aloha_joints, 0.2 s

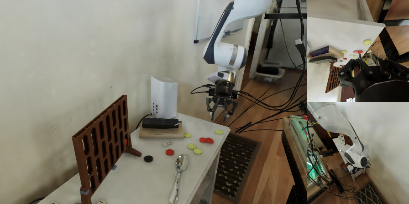R joints -45 45 -6 -114 36 117 -165, 335 -252 68, 2 71 -71, -100 5 3, 46. Camera 327 560 507, 32 -85 -42, -93 -36 0
[-0.784, 0.788, -0.101, -1.996, 0.624, 2.048, -2.876, 0.52]

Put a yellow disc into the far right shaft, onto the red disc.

[-0.838, 0.839, -0.043, -1.944, 0.570, 2.067, -2.886, 0.52]
